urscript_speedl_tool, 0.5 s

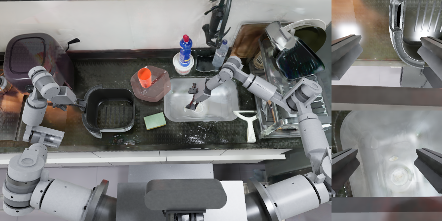R 122 1237 502, -38 93 4, 17 2 99, 74. L -436 1093 399, 1 100 -1, 100 -1 0, 74. Camera 1298, 0 94 34, 100 0 0

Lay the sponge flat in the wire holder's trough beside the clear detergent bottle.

speedl(in_tool([0.232, -0.214, 0.064, 0.36, 0.38, -0.76]), a=5) # right
rq_move(0) # right
speedl(in_tool([0.000, 0.000, 0.000, 0.00, 0.00, 0.00]), a=5) # left
rq_move(1) # left
